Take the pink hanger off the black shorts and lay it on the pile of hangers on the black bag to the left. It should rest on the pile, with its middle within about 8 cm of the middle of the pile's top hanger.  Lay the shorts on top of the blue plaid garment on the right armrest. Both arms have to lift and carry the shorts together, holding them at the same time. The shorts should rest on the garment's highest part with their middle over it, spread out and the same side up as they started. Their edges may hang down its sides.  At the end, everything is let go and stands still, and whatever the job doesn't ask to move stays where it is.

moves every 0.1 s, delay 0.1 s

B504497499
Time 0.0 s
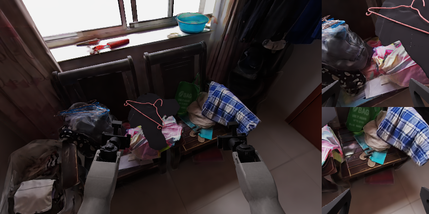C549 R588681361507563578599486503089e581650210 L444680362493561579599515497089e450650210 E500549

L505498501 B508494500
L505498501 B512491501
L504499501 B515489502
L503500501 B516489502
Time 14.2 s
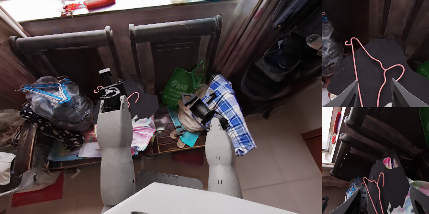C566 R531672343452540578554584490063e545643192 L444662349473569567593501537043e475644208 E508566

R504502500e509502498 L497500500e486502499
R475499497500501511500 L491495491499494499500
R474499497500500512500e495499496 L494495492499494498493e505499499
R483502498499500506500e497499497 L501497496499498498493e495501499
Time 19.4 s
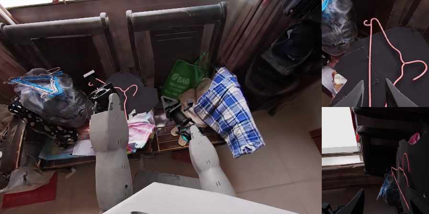C566 R502671339441512580507599491053e558645191 L434656339462574555581498559028e475644207 E508566

R500523500e500523500 L500523500e500523500
R500523500e500523500 L500523500e500523499
R500523500e500523500 L500523500e500523500
R500523500e500523500 L500523500e500523499
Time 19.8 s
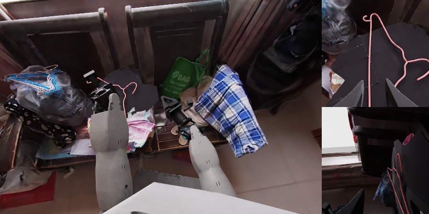C566 R502671339441512580507599491053e558645191 L434656339462574555581498559028e475644207 E508566

R500523500e500523500 L500523500e500523499
R500523500e500523500 L500523500e500523500
R500523500e500523500 L500523500e500523499
R500523500e500523500 L500523500e500523499
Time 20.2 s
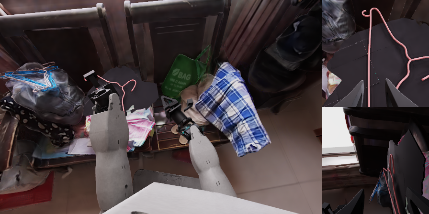C566 R502671339441512580507599491053e558645191 L434656339462574555581498559028e475644207 E508566

R500523500e500523500 L500523500e500523500
R500523500e500523500 L500523500e500523499
R500523500e500523500 L500523500e500523500
R500523500e500523500 L499523500e500523499
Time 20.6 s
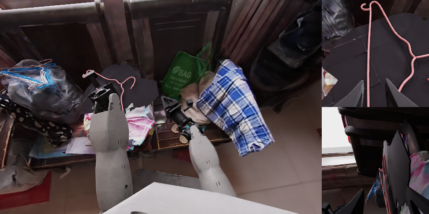C566 R502671339441512580507599491053e558645191 L434656339462574555581498559028e475644207 E508566

R500517500e500517500 L500517500e500517500
R500511500e500511500 L500511500e500511500
R500505500e500507500 L500506500e500507500
R500503500e500506500 L500505500e500506500
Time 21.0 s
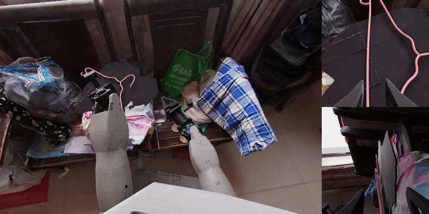C566 R502672339441512580507599490053e558645191 L434656339462574555581498559028e475644207 E508566

R500503500e500507500 L500505499e500507500
R500504501e500508500 L499505499e500508500
R500505500e500508500 L499506500e500508500
R500504500e500506500 L500505500e500506500
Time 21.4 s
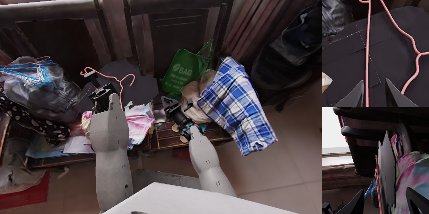C566 R502671339441512580507599490053e558645191 L434656339462574555581498559028e475644207 E508566

R500504500e500506500 L500505500e500506500
R500504500e500507500 L500505499e500507500
R500504500e500507500 L500505500e500507500
R500504500e500506500 L499505500e500506500
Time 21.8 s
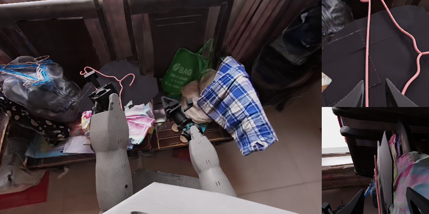C566 R502672339441512580507599490053e558645191 L434656339462574555581498559028e475644207 E508566

R500504500e499506500 L499505500e500506500
R500503500e500506500 L500504499e500506500
R500503500e500505500 L500503500e500505500
Re500503500 L500502500e500503500
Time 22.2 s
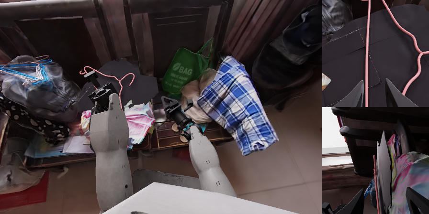C566 R502671339441512580507599490053e558645191 L434656339462574555581498559028e475644207 E508566

Re500502500 Le500502500
Re500502500 Le500502500
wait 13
L497515496
L495529492499499499500
L494535489
L494535489498500499500e479502483
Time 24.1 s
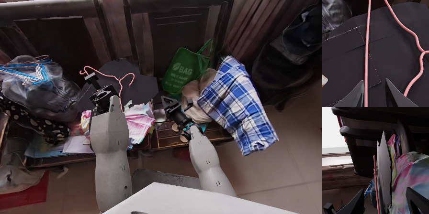C566 R502671339441512580507599491053e558645191 L433661338462574555580497559028e474644205 E508566

L496526494e477503488
L495520497
L497516498
L500515498
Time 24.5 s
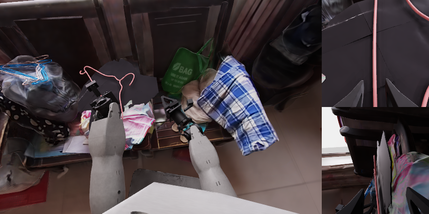C566 R502671339441512580507599491053e558645191 L431669336463575554580497560028e467644201 E508566

L500511498
L499509498e488502497
L499506499e488502497
L497504499
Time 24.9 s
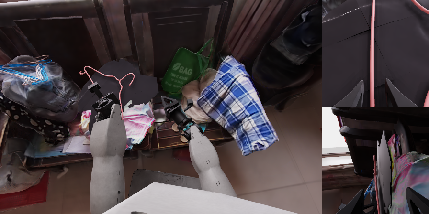C566 R502671339441512580507599491053e558645191 L433672337463575555580496559028e466644200 E508566

L498504498499500500472
L499504498500500500472
L500504498500500500485
L500504498499500500495
